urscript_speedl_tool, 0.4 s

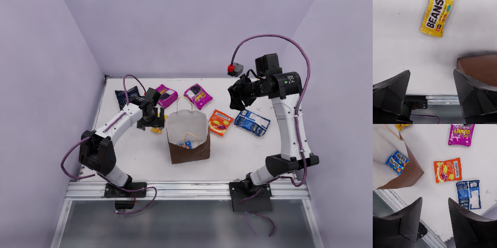R 203 610 449, -49 76 42, 65 1 76, 49. L -170 836 451, -1 96 29, 100 0 2, 83. Camera 969, 0 87 49, 100 -1 0

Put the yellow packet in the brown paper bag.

speedl(in_tool([0.000, 0.000, 0.000, 0.00, 0.00, 0.00]), a=5) # right
rq_move(115) # right
speedl(in_tool([0.001, 0.000, 0.002, 0.00, -0.01, -0.01]), a=5) # left
rq_move(13) # left
